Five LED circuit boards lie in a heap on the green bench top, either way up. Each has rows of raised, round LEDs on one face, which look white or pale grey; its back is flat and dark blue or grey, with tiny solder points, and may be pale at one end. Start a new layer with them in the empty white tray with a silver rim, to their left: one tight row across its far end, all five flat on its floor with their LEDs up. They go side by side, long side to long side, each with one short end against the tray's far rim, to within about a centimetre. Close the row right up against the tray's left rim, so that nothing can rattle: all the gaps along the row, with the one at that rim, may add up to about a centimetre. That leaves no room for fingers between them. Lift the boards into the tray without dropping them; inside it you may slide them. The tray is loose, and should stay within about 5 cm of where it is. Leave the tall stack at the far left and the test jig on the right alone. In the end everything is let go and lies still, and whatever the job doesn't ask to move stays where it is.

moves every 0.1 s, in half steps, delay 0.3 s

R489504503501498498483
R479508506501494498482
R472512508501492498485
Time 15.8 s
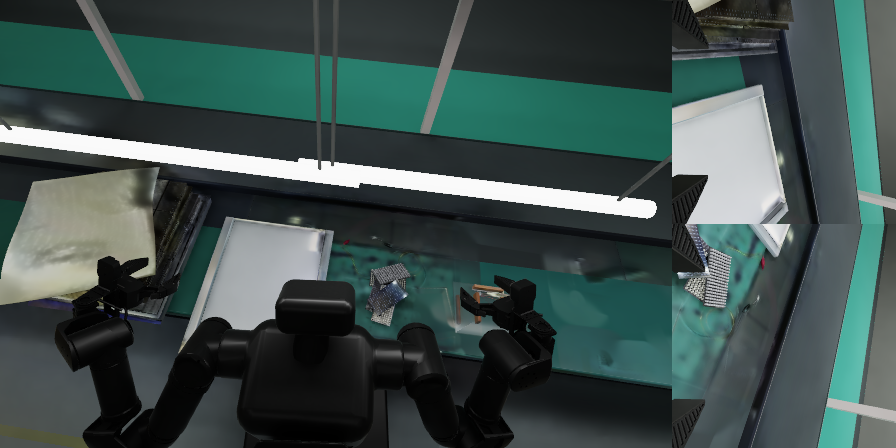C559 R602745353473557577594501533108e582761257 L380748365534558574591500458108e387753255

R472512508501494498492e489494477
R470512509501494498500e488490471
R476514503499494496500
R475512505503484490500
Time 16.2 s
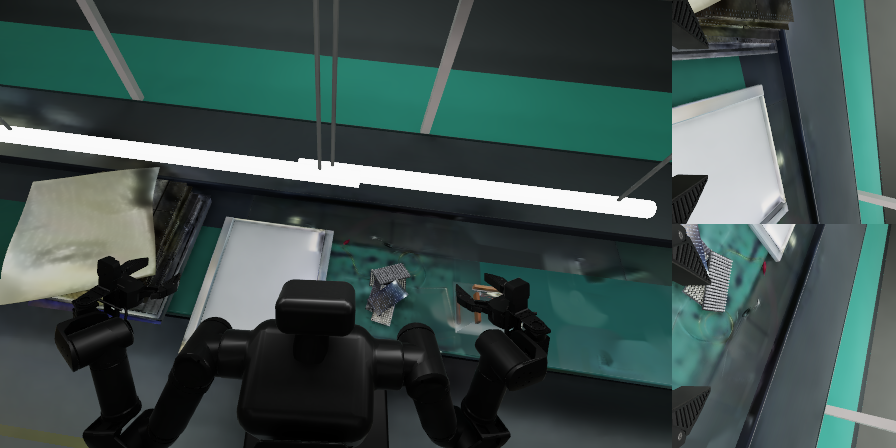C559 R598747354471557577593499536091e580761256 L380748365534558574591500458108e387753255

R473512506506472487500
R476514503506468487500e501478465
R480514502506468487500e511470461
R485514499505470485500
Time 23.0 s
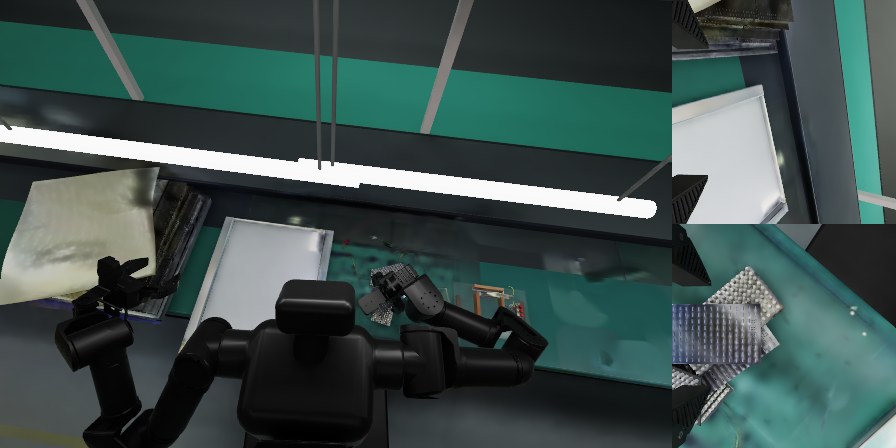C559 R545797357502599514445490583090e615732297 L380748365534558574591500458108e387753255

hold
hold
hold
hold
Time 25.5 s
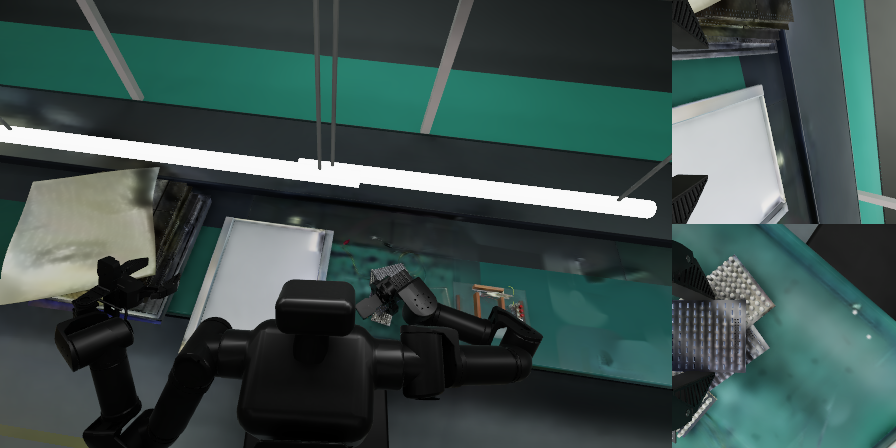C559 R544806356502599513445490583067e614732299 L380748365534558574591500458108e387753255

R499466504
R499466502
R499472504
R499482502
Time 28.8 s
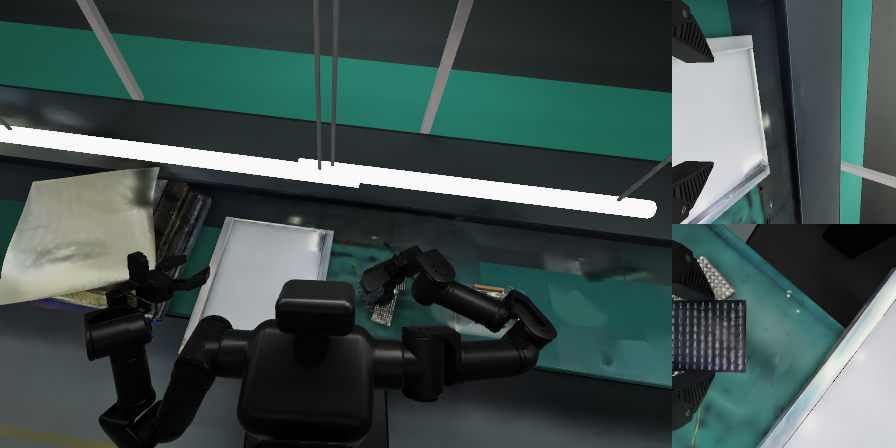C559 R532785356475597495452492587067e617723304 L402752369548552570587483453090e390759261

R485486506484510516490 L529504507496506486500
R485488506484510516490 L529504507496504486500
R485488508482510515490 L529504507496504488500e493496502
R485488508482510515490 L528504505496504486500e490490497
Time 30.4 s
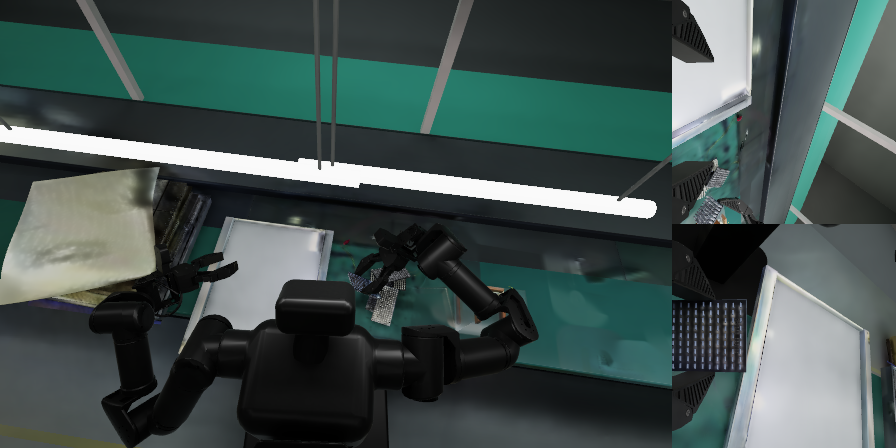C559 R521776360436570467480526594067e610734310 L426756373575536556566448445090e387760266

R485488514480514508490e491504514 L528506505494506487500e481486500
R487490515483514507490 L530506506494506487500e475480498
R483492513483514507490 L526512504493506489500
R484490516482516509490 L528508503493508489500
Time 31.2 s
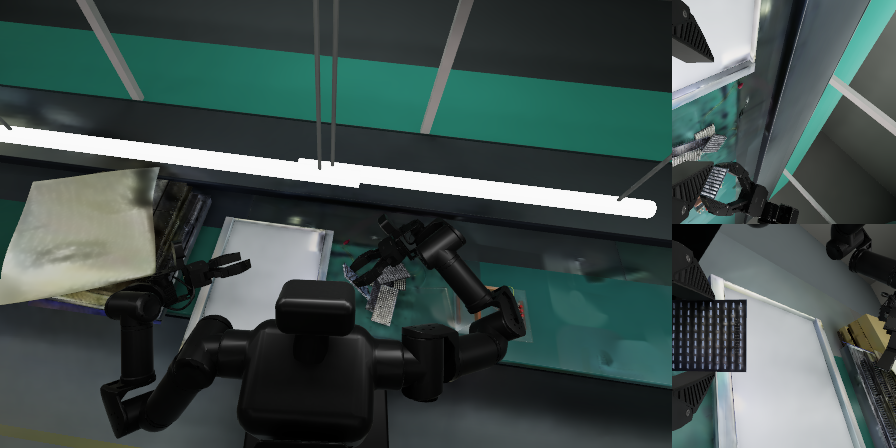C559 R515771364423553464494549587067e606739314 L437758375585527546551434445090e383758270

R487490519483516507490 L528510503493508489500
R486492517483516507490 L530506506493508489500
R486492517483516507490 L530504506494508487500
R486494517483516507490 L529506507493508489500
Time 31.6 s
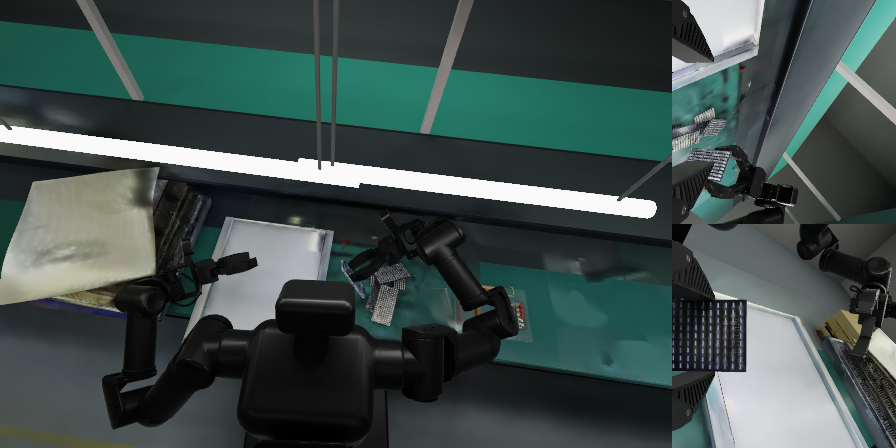C559 R513770367417545466500560580067e602742316 L443759376589522541543428446090e381758273

R487494519485516508490 L530504506493508489500
R487494519485516508490 L528504505495508490500
R488494517485516508490 L528506505493508489500e496500520
R488494517485516508490 L529506507493508489500e494500523
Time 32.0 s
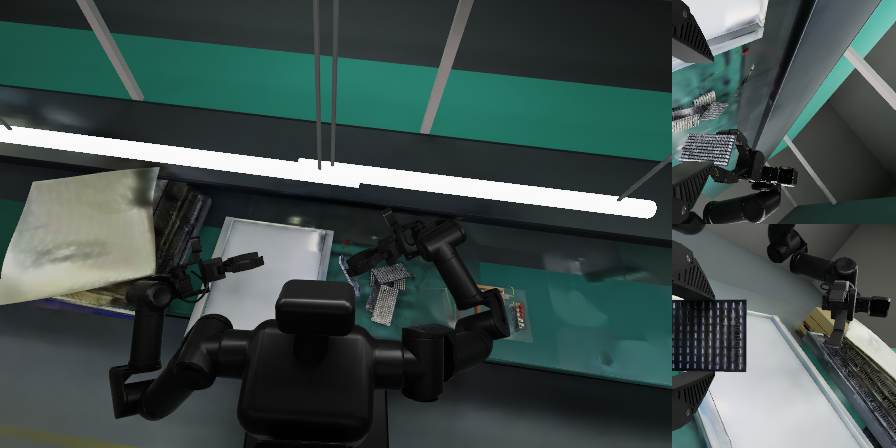C559 R510769370412538471506570572067e599745317 L449760377592517535534422447090e382760278

R488494517485516508490e490510497 L529508507492508491500
R487494519485516508490e495506496 L530504506492508491500
R493498521487518508490 L528504505492508491500
R491494520487518508490 L528506505493508489500
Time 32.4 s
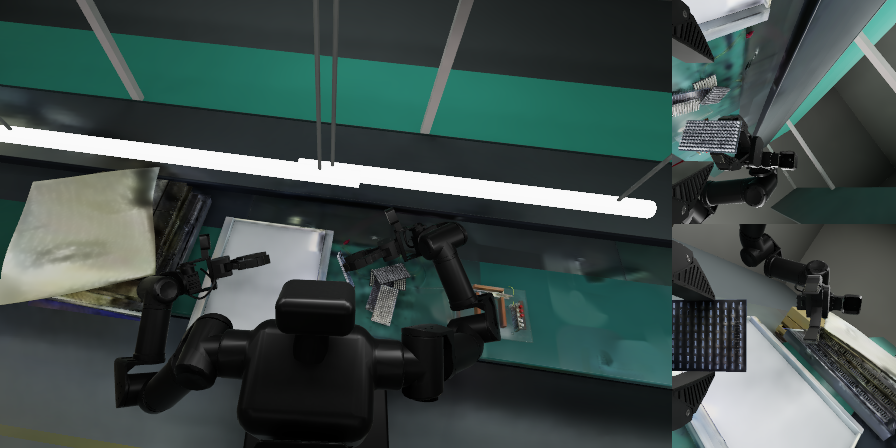C559 R508767373408531477510577563067e595750317 L454761378595511529525418449090e381760282

R488496517486516510490 L528506505493508489500
R487492519488516511490e494512487 L530504506492510491500
R490496518488518511490e503506484 L530504506492510491500
R496502520489518507490 L530504506493510489500
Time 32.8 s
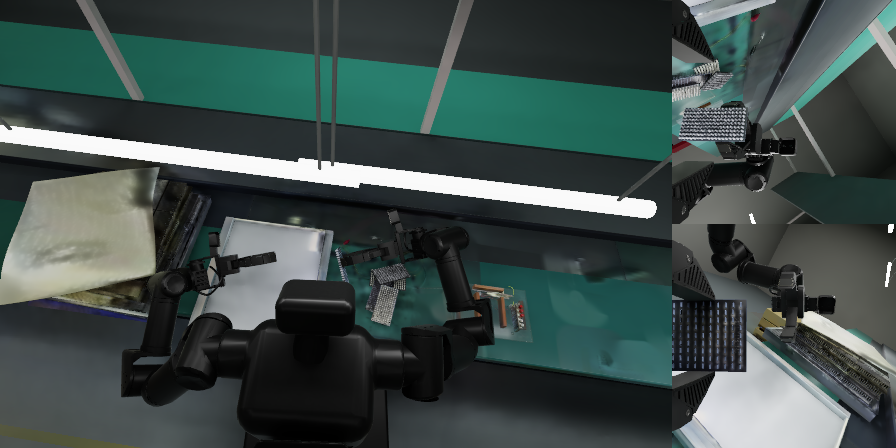C559 R506767377404525486513583554067e592753316 L460762379597506524517414452090e383762288

R492500516489516509490 L530504506493510489500
R488494517490516511490 L530506506492510491500
R490496518492516512490e508506475 L530504506492508491500e505500529
R490496518492516512490e519498473 L530504506492508491500e505500529
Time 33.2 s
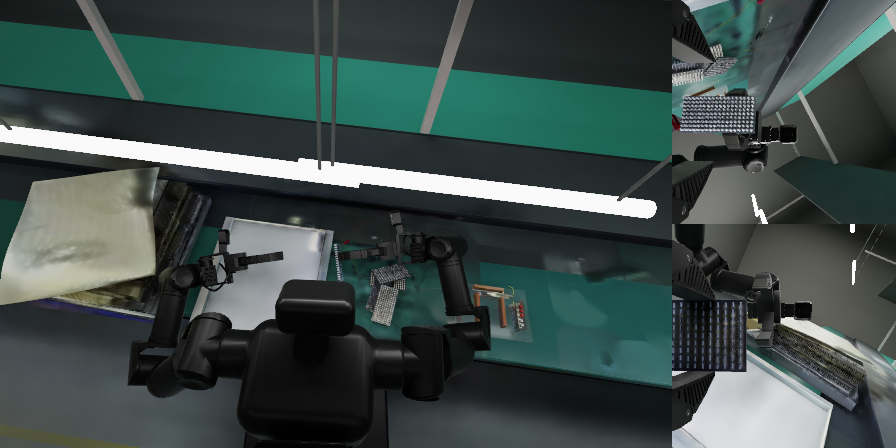C559 R503766381402518495514588546067e591755313 L466762380599501517508411456090e384764294

R493508515489516507490 L528506505494510492500
R490506511494512506490 L530504506496508494500
R489498515496508505490 L530506506495506496500
R490496518498508506490e507496498 L528504505497504497500
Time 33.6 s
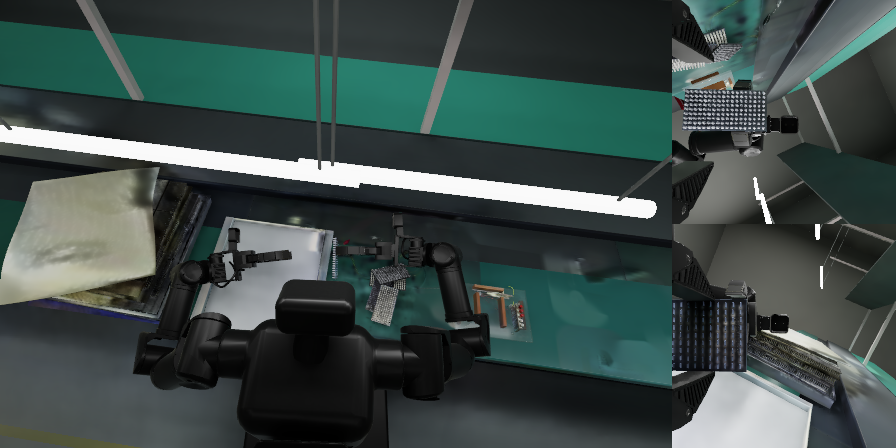C559 R501764384401511506512591540067e590757310 L471763381599495511500408460090e386764299

R492494518498508506490e511494497 L526504504497504497500
R492502510 L526506504
R491500510499504504490 L522506505499502497500
R492498512499504504490 L520504504499502497500e502498513
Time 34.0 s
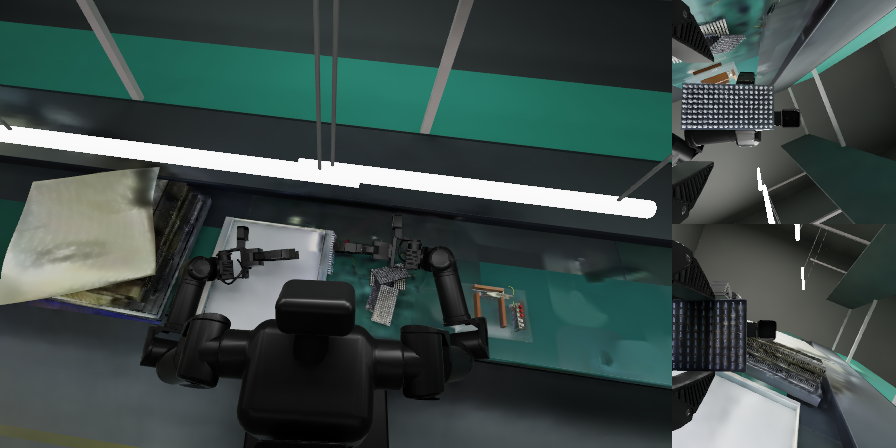C559 R499763388401507512511592537067e590759308 L477764382599492507495407463090e389766304

R492500510499504504490 L518502504497502497500e499498515
R494498511499504504490 L514504502
R495498509 L513504504498502499500
R496500507497504503490 L513502504
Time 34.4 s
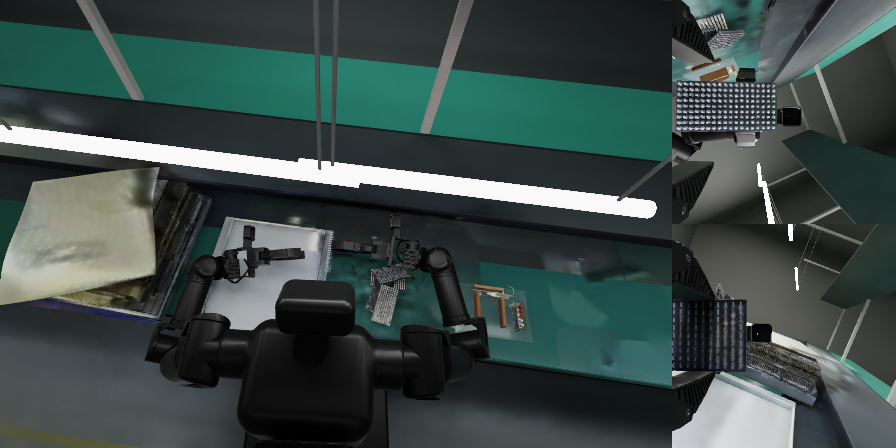C559 R498763389401506514510593536067e589759308 L481765383599490506493407464090e391767306

R495500509 L512502502499502497500
R496500505 L508502501
R498500506 L508502502
R496498507 L510500503
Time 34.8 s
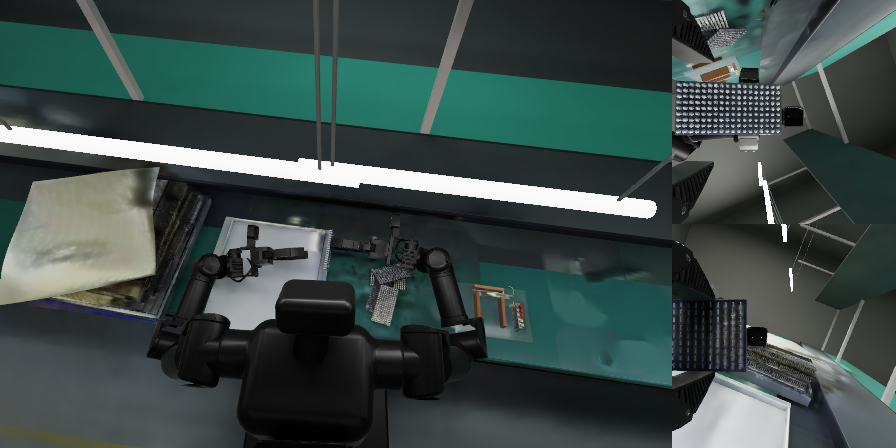C559 R497763391401504516510593535067e588760308 L484765384599490504492407465090e392767308

R496498507 L510500503
R496498507 L508502502
R496498505 L508502502
R496498505 L508502502
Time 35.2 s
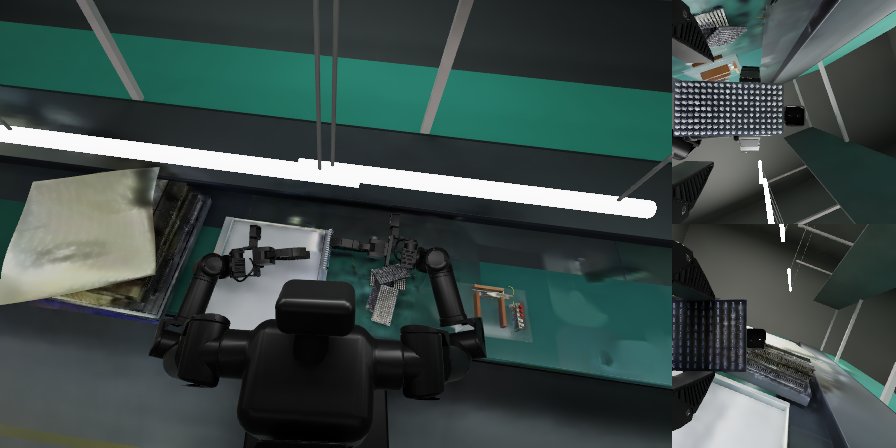C559 R497763392401504516510593535067e588760308 L485766384599489504491406466090e393767309

R496500505 L506500502
R496500505 L506502502
R496500505 L506502502
R496500505 L508502502
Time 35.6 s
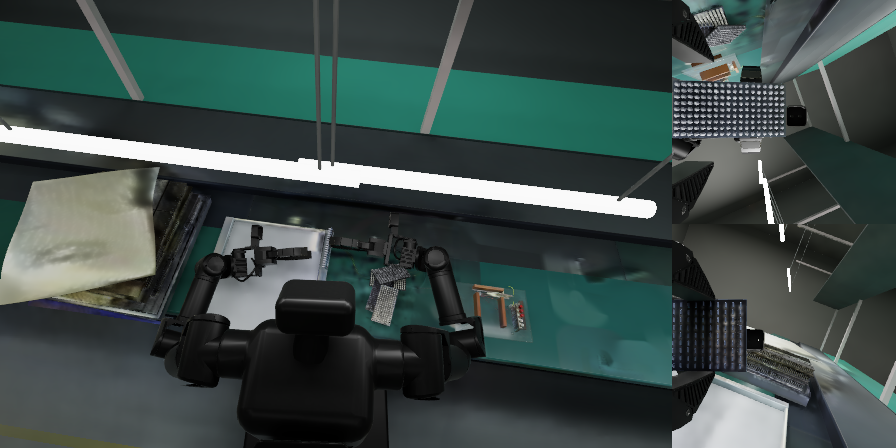C559 R496763392401504516510593535067e588760309 L486766384599489504491406466090e394768309

R496500505 L505502504
R498500506 L505502504
R498500506 L506502502
R496500505 L508500502
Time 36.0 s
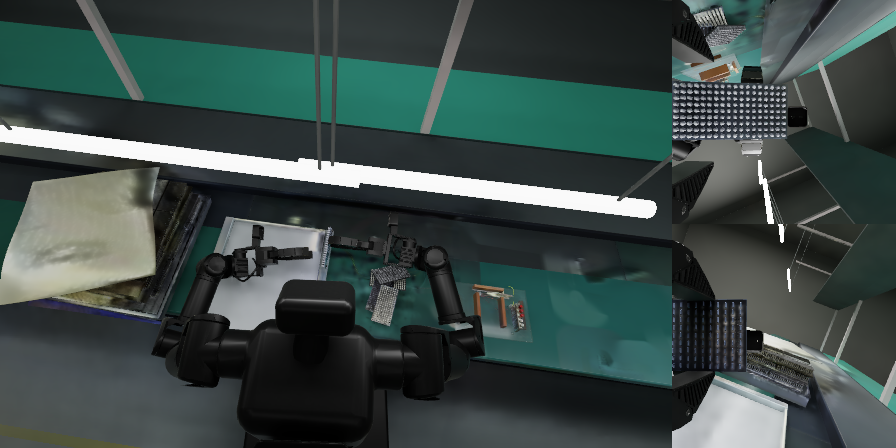C559 R496762393401504516509593535067e587760309 L487766384599489504491406466090e394768309

R496500505 L508500502
R497500503 L506500502
hold
hold
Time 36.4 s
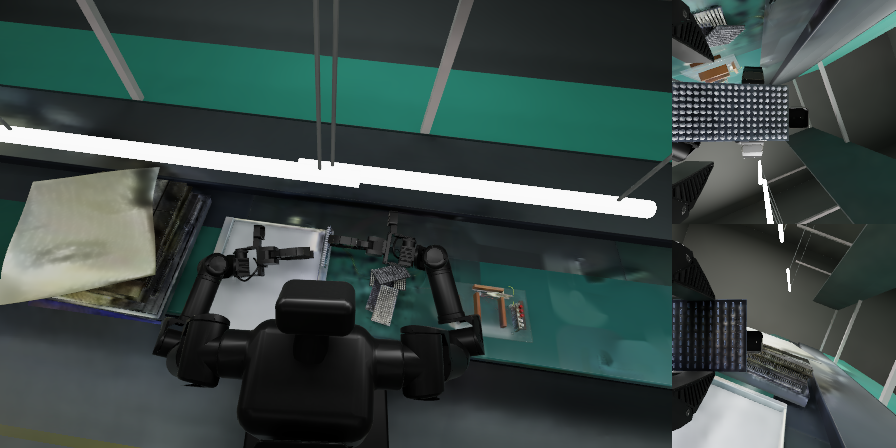C559 R496762393401504516509593535067e587760310 L488766384599489504491406466090e395768309

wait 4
L511500497500502500492
L523500495500502500492
L530498493501502498493
L530496493
L530496493
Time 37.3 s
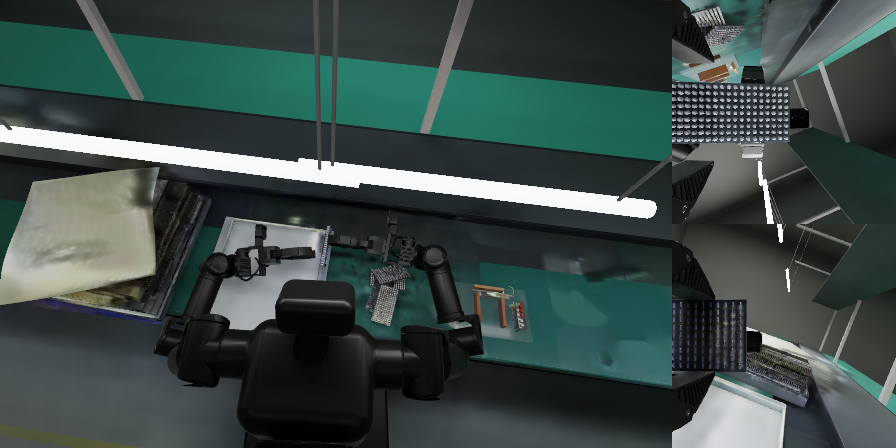C559 R495762394401504517509593535067e587760310 L490766384599489504491406466088e396769310

L530496493
L521494494
L508496496501502498474
L501496498501502498474
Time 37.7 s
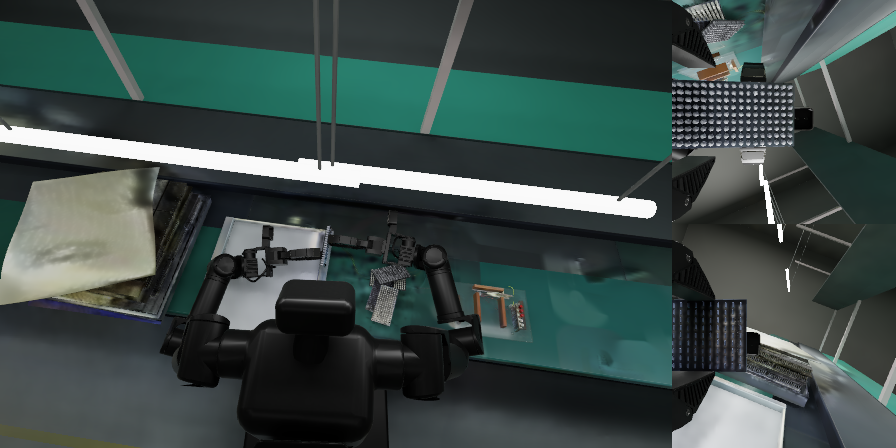C559 R495762394401504517509593535067e587760310 L496767383599489503491407466083e399770310

L500498500500500500478
L501500498500500500490
L499500497500500500490
L498500499500500500490
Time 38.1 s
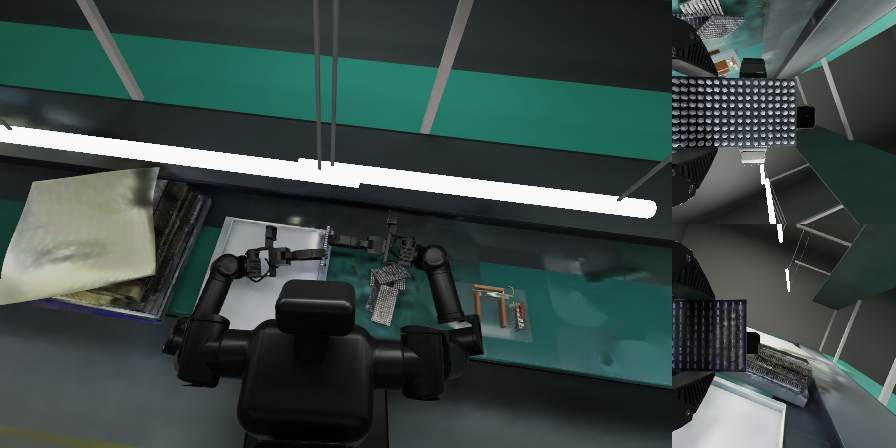C559 R495762394401504517509593535067e587760310 L498766383599488502490407465068e401771310

R500500500500502500528
R500500500500502500528
R502500501500500500523
R501498503502500501510
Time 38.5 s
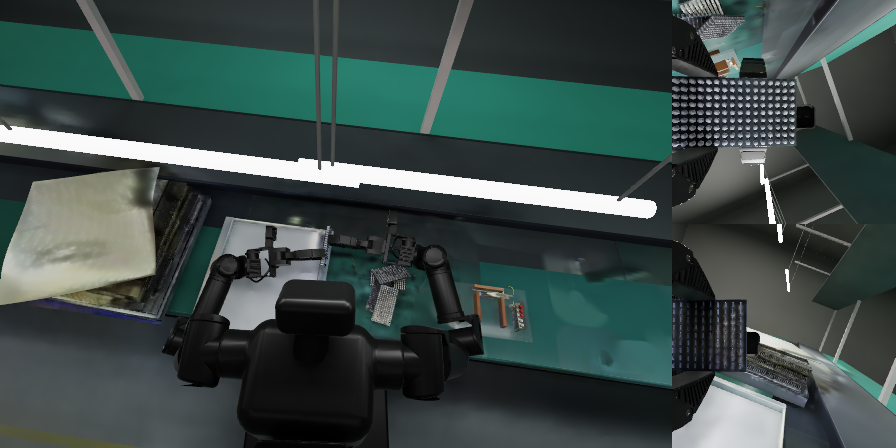C559 R495762394401504517509593534069e587760310 L498766383599488503490407466068e401771310

hold
hold
hold
hold
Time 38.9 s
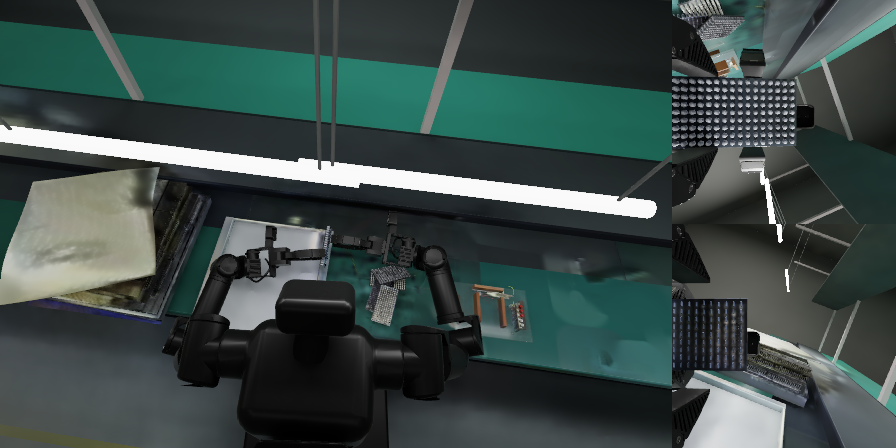C559 R495762394401503517509593535094e587760310 L498766383599488503490407465068e400771310

R509502499501500498500 L489502503
R516502497 L479504506
R520504496501498496500 L472508510
R518506495504498495500 L472508510
R520506498504500495500 L471508512
R520502498504500495500 L473508512
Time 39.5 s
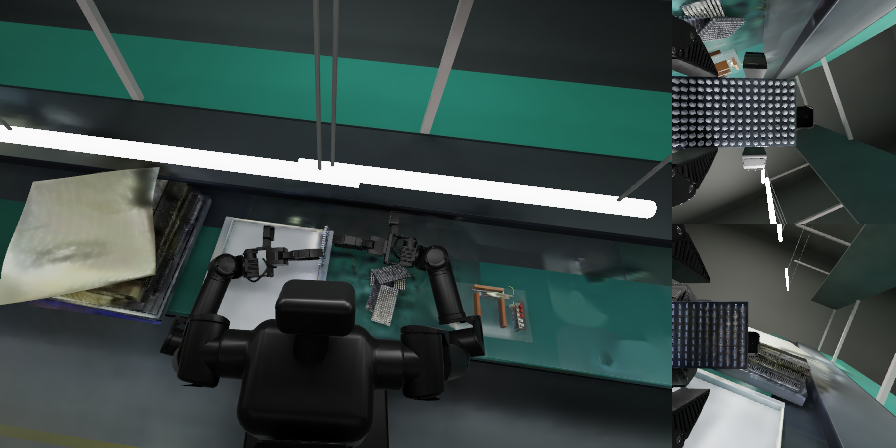C559 R497762394402504517510593535095e588760309 L495766383599488502490407466068e399770310

R520504496 L473508512
R520504496501498496500 L473508510
R518510495506496489500 L473510510500498506490
R520510498512496483500 L473512512499498510490
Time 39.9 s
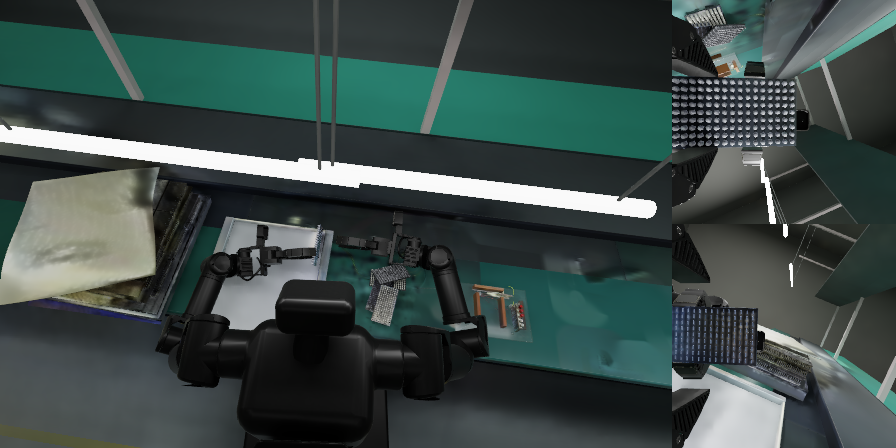C559 R500763393402506517512592537095e590758309 L489768385599488502490407465068e396768311

R518506495514494482500 L474510515500496513490
R516508495514492483500 L474510515499496515490
R516508497513492481500 L475510513501496517490
R515510494513492481500e527472509 L475510513501496517490
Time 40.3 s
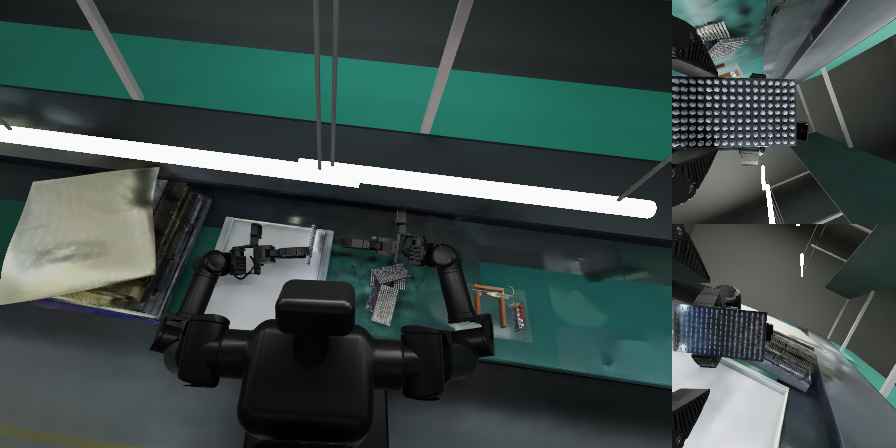C559 R504765393402513515519589542095e593756309 L484770387600493503495406466068e393766312

R516510495514492482500e527470507 L475508513501496517490
R516512495513492481500 L475510513500496519490
R514510496513492481500 L475510513500496519490
R515510494513490481500 L475510513501496517490e469474505
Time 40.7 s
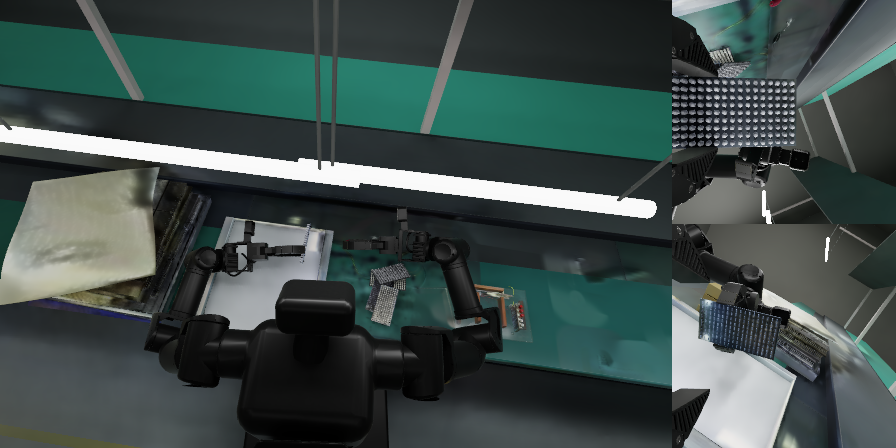C559 R507766392404524512527581551095e597751311 L479773389600505506507406466068e389764312

R515512494513488481500 L475510513501496517490e465470505
R516510495513488481500 L475514511500496519490
R516510495512488483500 L478512510500496519490
R516512495512488483500 L477512511500496519490
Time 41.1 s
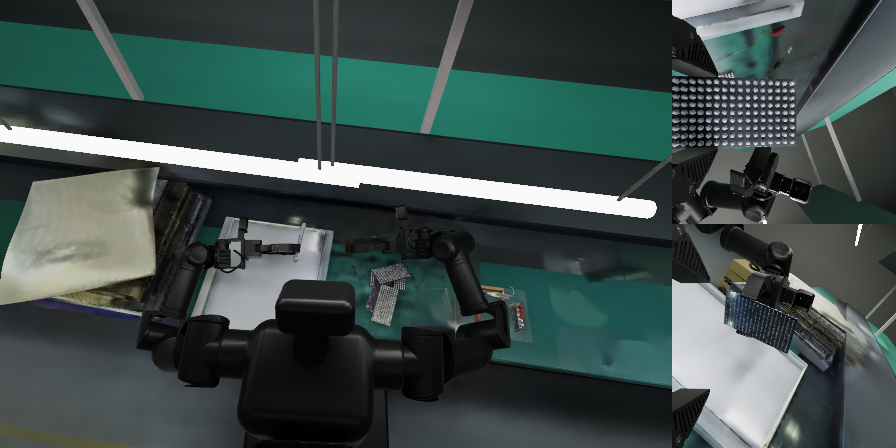C559 R510769391407535509533572560095e600747312 L474775391598518509520408467068e385760313

R516512497513490481500 L475510513500496519490
R516510497513488481500 L475510513500496519490e472468508
R515510494512486483500 L474510515503496518490e470466507
R514512496512488483500 L475514513502496520490
